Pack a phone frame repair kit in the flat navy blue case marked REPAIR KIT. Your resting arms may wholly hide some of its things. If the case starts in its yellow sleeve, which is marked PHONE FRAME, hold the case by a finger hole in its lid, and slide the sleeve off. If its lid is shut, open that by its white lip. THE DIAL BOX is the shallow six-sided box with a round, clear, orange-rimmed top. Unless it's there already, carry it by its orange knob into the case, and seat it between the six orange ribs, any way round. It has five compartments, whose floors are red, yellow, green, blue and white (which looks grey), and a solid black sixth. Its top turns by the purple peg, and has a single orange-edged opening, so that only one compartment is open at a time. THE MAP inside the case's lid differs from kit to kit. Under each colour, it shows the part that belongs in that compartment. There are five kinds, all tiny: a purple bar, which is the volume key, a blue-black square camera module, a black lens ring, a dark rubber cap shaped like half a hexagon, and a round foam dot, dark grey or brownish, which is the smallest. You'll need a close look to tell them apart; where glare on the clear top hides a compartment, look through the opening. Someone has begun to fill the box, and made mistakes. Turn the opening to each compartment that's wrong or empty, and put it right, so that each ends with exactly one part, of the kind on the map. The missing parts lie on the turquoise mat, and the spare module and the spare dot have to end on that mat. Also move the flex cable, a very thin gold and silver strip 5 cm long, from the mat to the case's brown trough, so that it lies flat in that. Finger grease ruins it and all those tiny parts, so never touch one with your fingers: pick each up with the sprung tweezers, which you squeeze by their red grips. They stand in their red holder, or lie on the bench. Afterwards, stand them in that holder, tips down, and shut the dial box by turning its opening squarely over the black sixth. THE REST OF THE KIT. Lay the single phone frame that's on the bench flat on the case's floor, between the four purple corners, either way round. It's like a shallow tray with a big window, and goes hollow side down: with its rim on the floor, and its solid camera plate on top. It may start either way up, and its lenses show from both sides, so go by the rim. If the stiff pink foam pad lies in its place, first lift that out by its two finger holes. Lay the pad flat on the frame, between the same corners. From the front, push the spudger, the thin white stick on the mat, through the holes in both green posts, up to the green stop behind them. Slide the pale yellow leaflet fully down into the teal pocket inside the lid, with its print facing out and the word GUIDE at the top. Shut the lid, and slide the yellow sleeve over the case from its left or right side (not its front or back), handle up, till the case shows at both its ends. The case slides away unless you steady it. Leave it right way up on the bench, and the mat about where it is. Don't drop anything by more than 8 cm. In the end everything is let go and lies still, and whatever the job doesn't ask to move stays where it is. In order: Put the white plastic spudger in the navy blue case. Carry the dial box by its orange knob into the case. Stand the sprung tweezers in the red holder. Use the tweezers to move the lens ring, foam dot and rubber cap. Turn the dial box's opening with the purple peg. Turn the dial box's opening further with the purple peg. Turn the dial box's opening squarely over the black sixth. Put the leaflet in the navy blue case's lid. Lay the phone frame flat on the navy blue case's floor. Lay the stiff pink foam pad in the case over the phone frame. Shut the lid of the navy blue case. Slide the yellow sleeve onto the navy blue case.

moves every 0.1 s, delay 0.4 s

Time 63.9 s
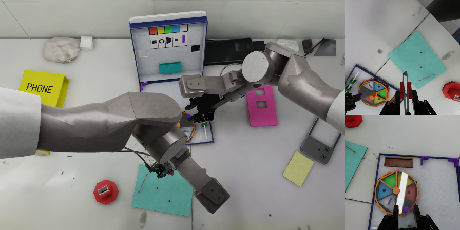C571 R515702321443581490483500599026e597611271 L502682281507600495426502433021e426577273

R530494500e518502485 L498498524500509500490
R530494499e517503485 L499500524500510500490
R530494498 L499503525500512500490
R529495499 L499503525500510499490
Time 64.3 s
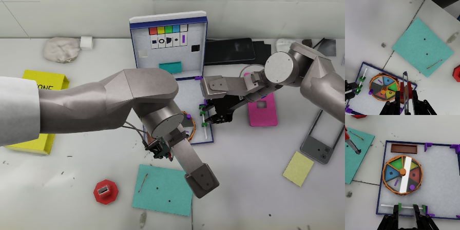C571 R525701320443581489483501598026e603610267 L502680290507600494417503445021e426578273

R515495501 L498505521499509500490
R504496502 L498507519500509500490e513502504
R499497501 L499507516500508500490e512501503
R499497501 L498503513500506500490
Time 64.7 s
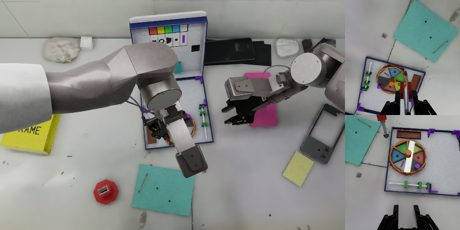C571 R540700318443581489483501598026e610610261 L501681301506600493408503461021e429580275

R499497501 L500505507
R499497501 L500508502
R499497501 L500508500
R499498500 L500507501
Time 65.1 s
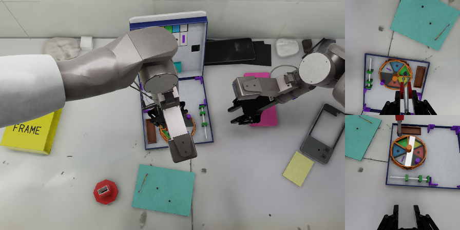C571 R543699318443581490483501599026e612610260 L501683308505600492404503472021e432582277

L500507501
L500507501
L500505501
L501502500
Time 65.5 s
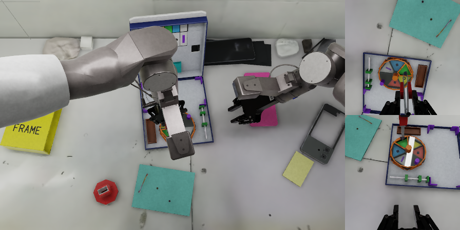C571 R543699319443581490483500599026e612610260 L501686310505600492404503474021e433584278

hold
hold
hold
L501502500
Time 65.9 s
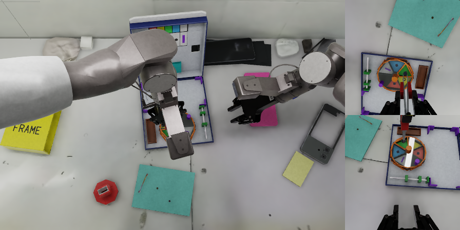C571 R543699319442581490483500599026e612610260 L500689311505600492404503474021e434586278

L501505500
L500504500
L500504500
L500505500
L500505499
L500503500
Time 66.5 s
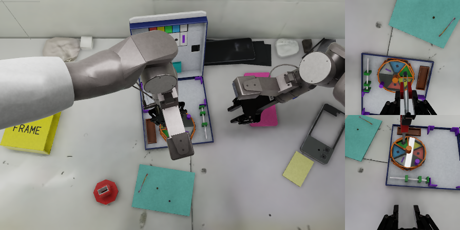C571 R543699319442581490483500599026e612610260 L501690311505600492404503474021e434586279

L500501500501500501514
hold
L500500500500500500495
L500499501500500500488
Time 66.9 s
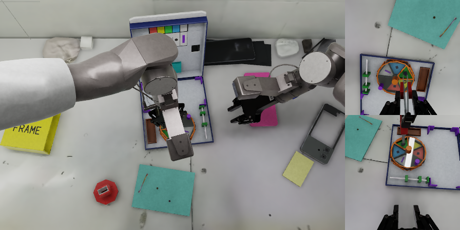C571 R543699319442581490483500599026e612610260 L501692310505600492403503474021e435587279

L500499500500500500492
hold
hold
hold
